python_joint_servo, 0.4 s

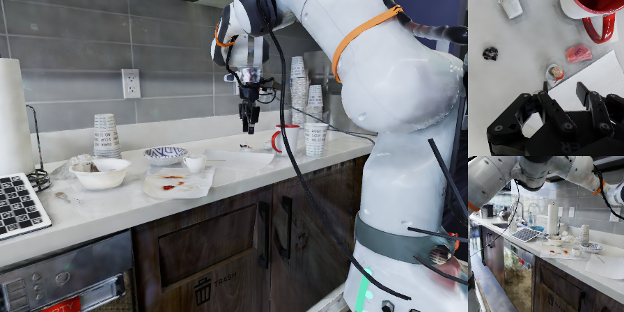R joints 1 44 -39 -77 30 112 -110, 663 -317 95, 2 1 -100, -93 36 -2, 48. Camera -182 486 270, 74 -64 -23, -66 -75 0
arm.servo_j([0.024, 0.774, -0.680, -1.341, 0.517, 1.963, -1.912])
arm.gripper.move(0.048)

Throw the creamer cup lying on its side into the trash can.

arm.servo_j([-0.005, 0.832, -0.655, -1.271, 0.505, 1.948, -1.888])
